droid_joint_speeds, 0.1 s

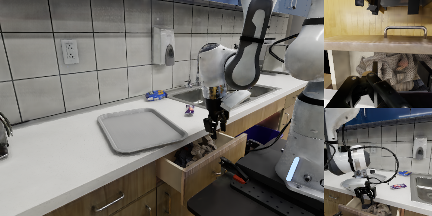R joints -15 4 6 -164 -46 162 32, 315 -46 19, -5 -21 -98, -3 98 -21, 63. Camera -122 649 397, 71 -63 -32, -67 -75 0

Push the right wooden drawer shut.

[0.05, -0.03, -0.02, -0.06, -0.27, -0.02, 0.29, 0.34]
